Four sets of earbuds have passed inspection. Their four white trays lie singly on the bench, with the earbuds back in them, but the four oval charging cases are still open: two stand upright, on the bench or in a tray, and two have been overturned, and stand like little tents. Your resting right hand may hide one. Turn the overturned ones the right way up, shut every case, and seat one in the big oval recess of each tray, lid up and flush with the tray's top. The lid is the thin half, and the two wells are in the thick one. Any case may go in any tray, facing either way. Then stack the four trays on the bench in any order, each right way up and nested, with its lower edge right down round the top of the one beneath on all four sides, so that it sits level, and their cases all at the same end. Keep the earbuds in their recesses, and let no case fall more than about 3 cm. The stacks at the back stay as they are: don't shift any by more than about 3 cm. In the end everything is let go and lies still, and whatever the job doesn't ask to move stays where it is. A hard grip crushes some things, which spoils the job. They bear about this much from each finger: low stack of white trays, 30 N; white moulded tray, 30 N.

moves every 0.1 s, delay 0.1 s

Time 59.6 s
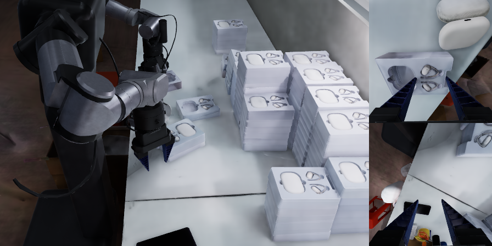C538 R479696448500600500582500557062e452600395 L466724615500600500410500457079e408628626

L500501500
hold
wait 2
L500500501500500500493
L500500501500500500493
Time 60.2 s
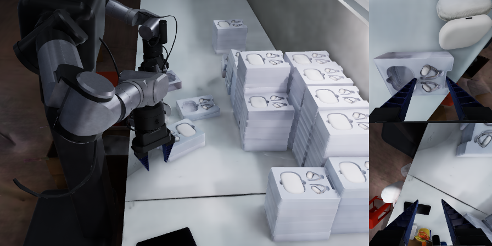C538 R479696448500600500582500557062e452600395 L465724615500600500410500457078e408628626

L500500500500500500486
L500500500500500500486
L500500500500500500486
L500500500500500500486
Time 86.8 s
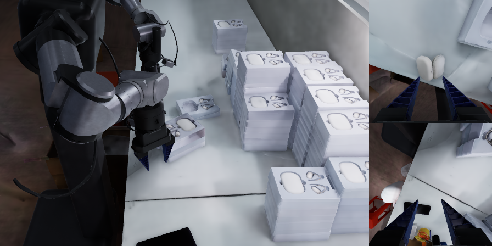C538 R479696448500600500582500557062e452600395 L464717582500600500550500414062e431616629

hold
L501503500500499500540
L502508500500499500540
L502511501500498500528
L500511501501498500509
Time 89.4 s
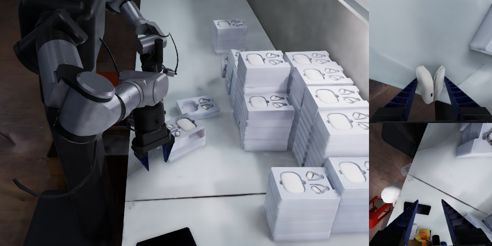C538 R479696448500600500582500557062e452600395 L465730583500600500554500416064e431624626

L500500500500500500460
L500500500500500500460
L500500500500500500473
L500500500500500500476
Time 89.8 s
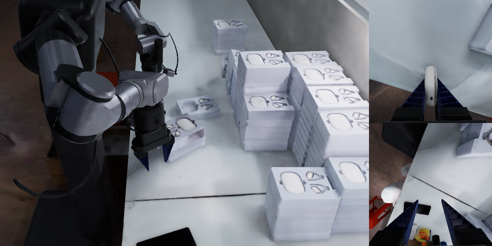C538 R479696448500600500582500557062e452600395 L465730583500600500554500416024e431624626

L500500500500500500476
L500500500500500500476
L500499500494500496490
L499498500487500492490
L497497504486500491490
L499497504486500491490
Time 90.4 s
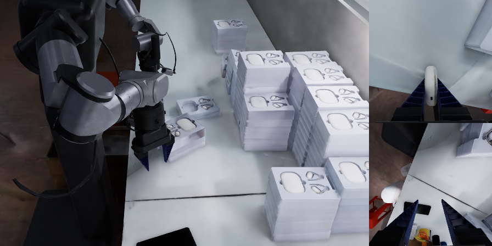C538 R479696448500600500582500557062e452600395 L465729582508599488553486416024e426620629

L500497503486499491490
L500498506487499491490
L499500505493499495490
L498502506
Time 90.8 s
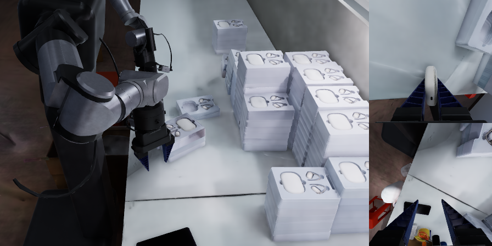C538 R479696448500600500582500557062e452600395 L465728582519593469550463421024e420613632

hold
hold
hold
L498497505506500503540
L496494508512500508540
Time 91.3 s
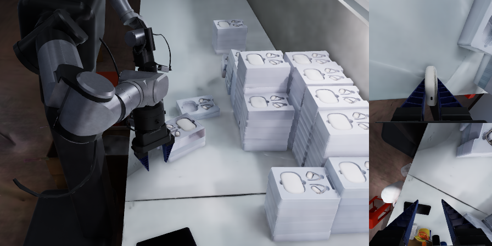C538 R479696448500600500582500557062e452600395 L464728584519594470551465421027e420613633

L499493504513501508540
L501496501510501506535
L500499501508501505520
L500500503508501505509
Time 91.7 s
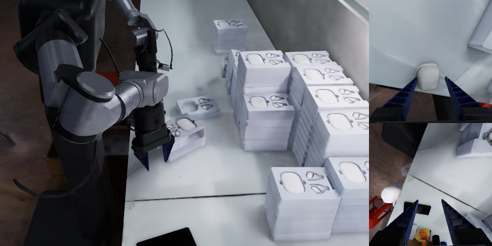C538 R479696448500600500582500557062e452600395 L463727587508599487554485417079e423615632

L498501501508501505500
L497501502509500505500
L498500500506500504500
hold
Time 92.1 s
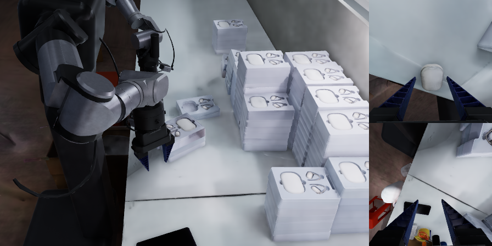C538 R479696448500600500582500557062e452600395 L462727589501600499554499416084e427618630

hold
hold
hold
L498501498
L497500497
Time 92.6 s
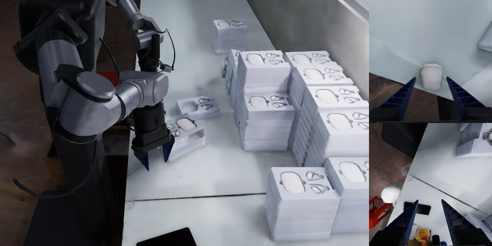C538 R479696448500600500582500557062e452600395 L462727588500600500554500416084e428619629

L498500498
L498500499
hold
hold
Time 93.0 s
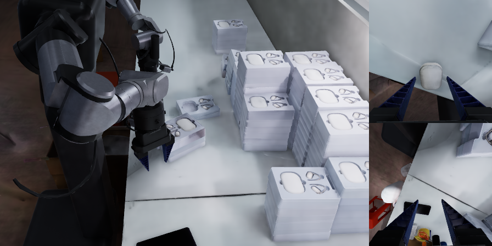C538 R479696448500600500582500557062e452600395 L461727588500600500554500416084e428619629

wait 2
L500500499500501500460
L500500500500501500460
L500500500500500500460
L500500500500500500460
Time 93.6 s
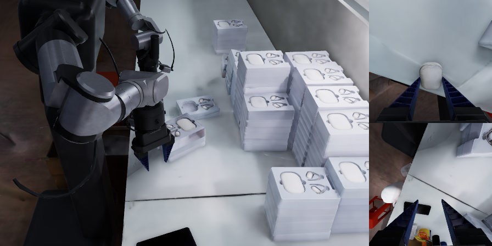C538 R479696448500600500582500557063e452600395 L461727588500600500554500416057e428619629

L500500500500500500460
L500500500500500500460
L500494500
L500488500
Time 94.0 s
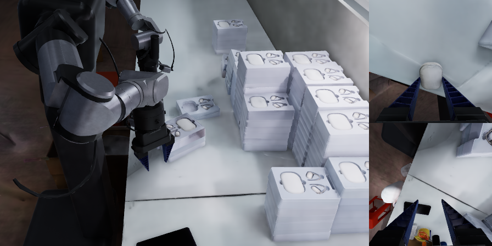C538 R479696448500600500582500557063e452600395 L461727588500600500554500416057e428619629

L513481499500496498490
L526477496500491496490
L532476495501490495490
L530477495501490495490
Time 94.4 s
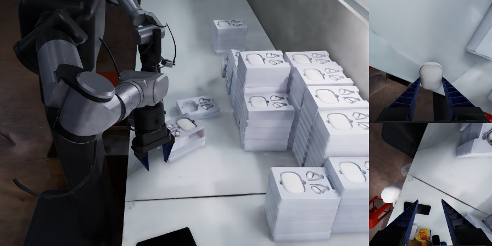C538 R479696448500600500582500557063e452600395 L466720587502600500560499420057e429616630

L518486496500494497490
L507495498
hold
hold
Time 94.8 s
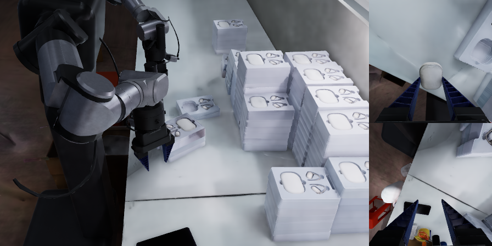C538 R479696448500600500582500557063e452600395 L472715585506600501566497425057e431616629

hold
L506499499500498499490e502503499
L520500495500491498490e505511494
L537500491499483496490e510521488
L551499487498475494490e514528483
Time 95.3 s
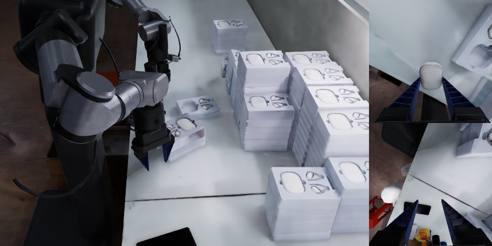C538 R479696448500600500582500557063e452600395 L477715584507600501572496431057e433619627

L556498484496468495490e517533477
L554497480494464497490e518535471
L548497479493462499490e518534467
L537499476492462503490e517531464
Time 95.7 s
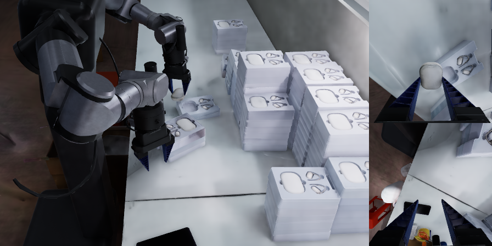C538 R479696448500600500582500557063e452600395 L498715576512599500595489472057e439632617

L525500475491465506490e516527464
L516501476492470507490e512521468
L508502481493477507490e509514475
L503502487495486505490e505508485
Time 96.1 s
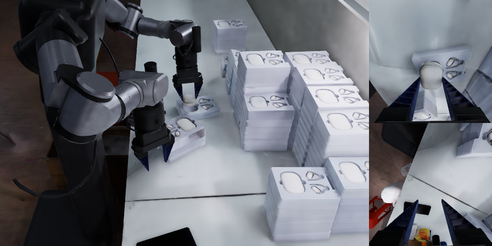C538 R479696448500600500582500557063e452600395 L507715566505600492598496519057e445642604

L501501496498494502490e502503494
hold
hold
hold
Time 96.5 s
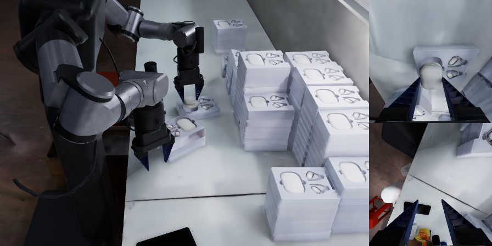C538 R479696448500600500582500557063e452600395 L508715564503599489596500527057e446644601

hold
L501502501
L501504501
L501505502500499500490
L501505501
L500505501
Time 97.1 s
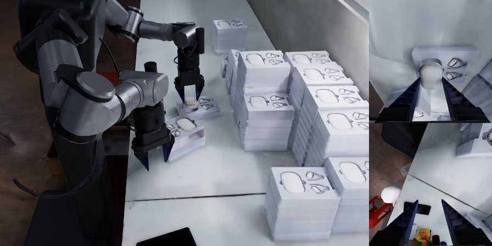C538 R479696448500600500582500557063e452600395 L508717565503599490596500528057e446644601

L500506500
L499506500
L499507499
L499506499
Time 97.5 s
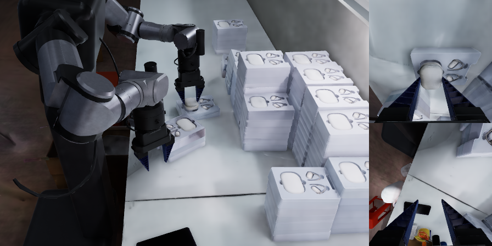C538 R479696448500600500582500557063e452600395 L508718565503599489596500529057e446645600

L498504502
L498503504
L498502504
L499503503
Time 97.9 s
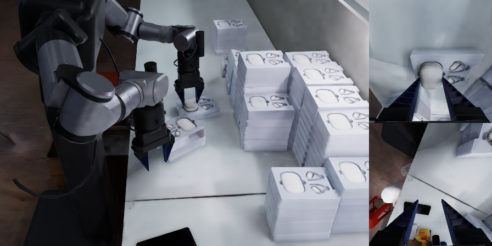C538 R479696448500600500582500557063e452600395 L508720565503599489596500528057e445645600

L500504502
L500504502
L499504501
L499505500
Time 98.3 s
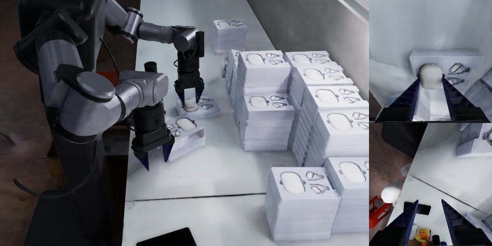C538 R479696448500600500582500557063e452600395 L508721566503599489596500529057e445645600

L499507500503500501490
L499507499506500502490
L499503498504501501490
L500502499504501501490
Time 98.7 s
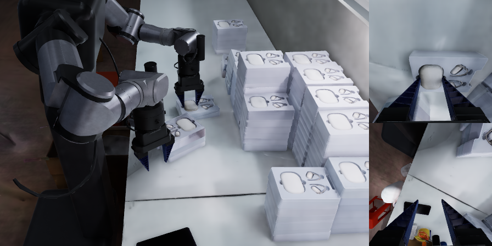C538 R479696448500600500582500557063e452600395 L508723566502600494596500529057e447645598

L500504500506500502490
L500503498504501502490
hold
hold
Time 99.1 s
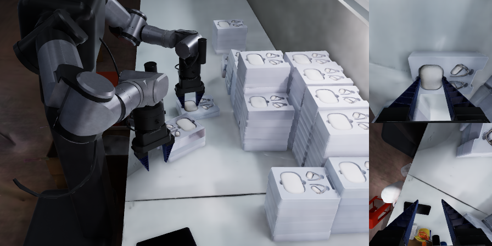C538 R479696448500600500582500557063e452600395 L508724566500600499596500528057e449645596

hold
hold
L500500500500500500514
L500500500500500500507
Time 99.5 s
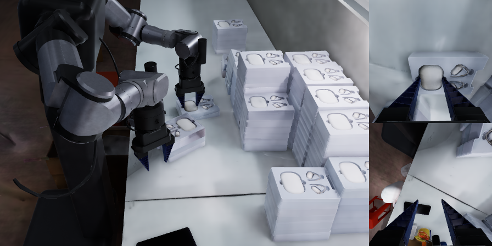C538 R479696448500600500582500557063e452600395 L508724566500600500596500528057e449645596

L500500500500500500505
hold
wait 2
L500496500
L500491500
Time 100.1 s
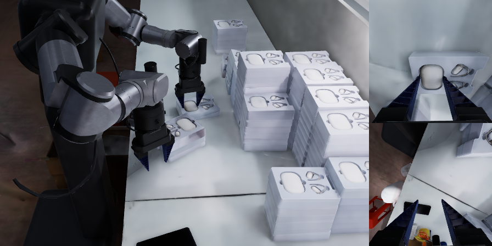C538 R479696448500600500582500557063e452600395 L508724566500600500596500528061e449645596

L500483500
L502478500
L503485500
L502494500
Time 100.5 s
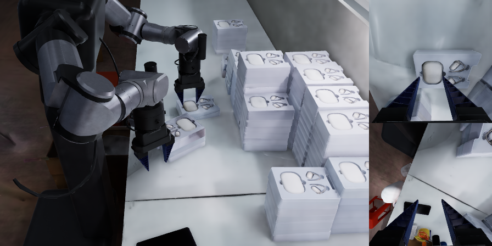C538 R479696448500600500582500557063e452600395 L507718566499600500596501528062e449644598

L501498501
hold
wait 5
L498501499500500500524
L497502499500500500524
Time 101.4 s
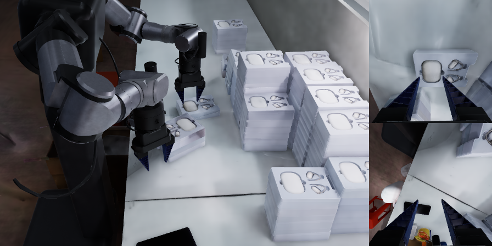C538 R479696448500600500582500557063e452600395 L508717566500600500596500528066e449644598

L495504499500500500514
L495504499
L496504500
L498504500e501496506
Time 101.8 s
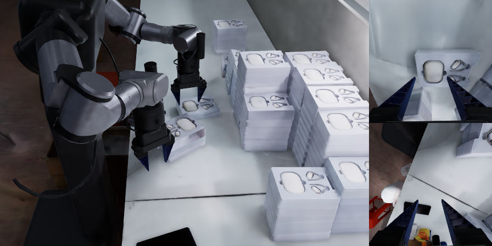C538 R479696448500600500582500557063e452600395 L506718565500600499596500528085e448644598

L498505500501501500500e502495506
L498506500
L497507499
L498505500
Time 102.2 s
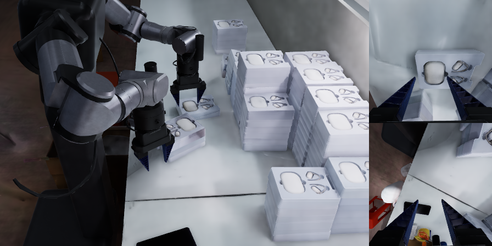C538 R479696448500600500582500557063e452600395 L506720565500600500596500528085e449643599

L498504500
L499505499
L498506499
L498506498
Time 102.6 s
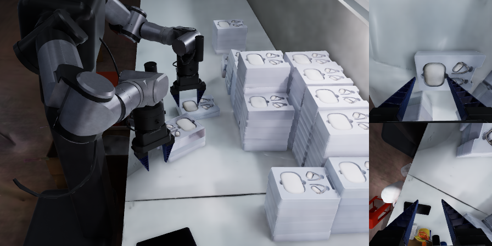C538 R479696448500600500582500557063e452600395 L506721566500600500596500528085e448643599

L498506498
L498507498
L497507499
L497507499
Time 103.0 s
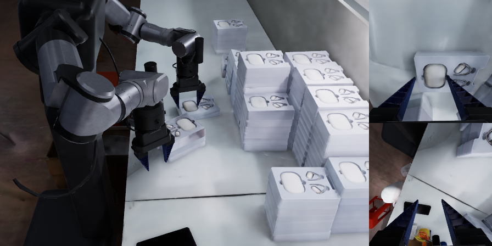C538 R479696448500600500582500557063e452600395 L505723565500600500596500528085e448644599

L498507499
L498505499
L498503499
L498502499
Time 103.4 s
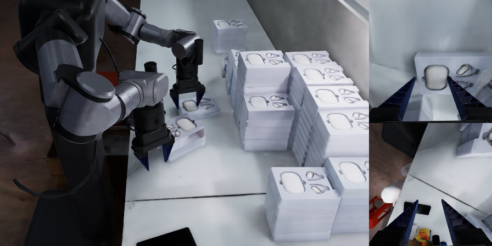C538 R479696448500600500582500557063e452600395 L505724565500600500596500528085e448644599

L499502499
L499502499
L499501498
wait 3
L500500500500500500493
L500500500500500500493
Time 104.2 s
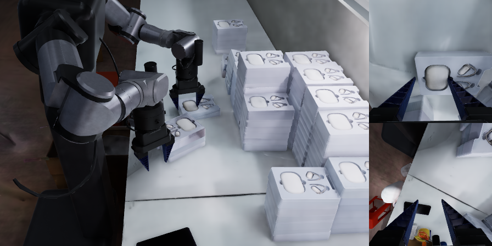C538 R479696448500600500582500557063e452600395 L505725565500600500596500528084e448645598

L500500500500500500486
L500500500500500500486
L500500500500500500486
L500500500500500500486
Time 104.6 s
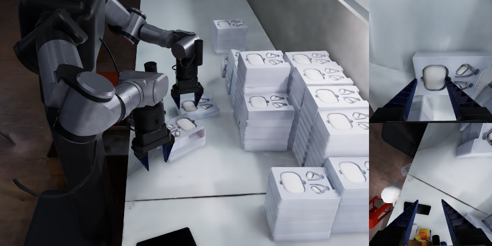C538 R479696448500600500582500557063e452600395 L505725565500600500596500528072e448645598

L500500500500500500493
L500500500500500500493
L500493500500500500493
L500486500
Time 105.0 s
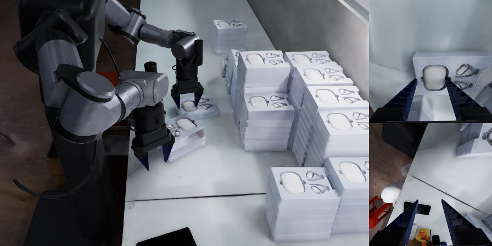C538 R479696448500600500582500557063e452600395 L504724565500600500596500527072e448644599

L502478495499508499490
L505473489498515498490
L505470485498518498490
L504471486499518498490
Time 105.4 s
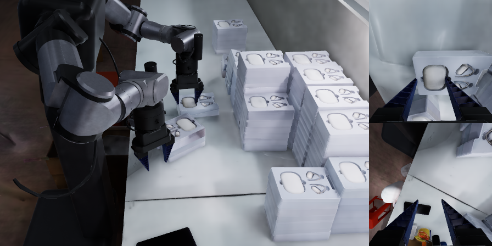C538 R479696448500600500582500557063e452600395 L504716561500600498599500514072e450642600

L504471486499518498490e515482508
L504471486499519498490e516479508
L505471487499519497490
L503472486499518498490
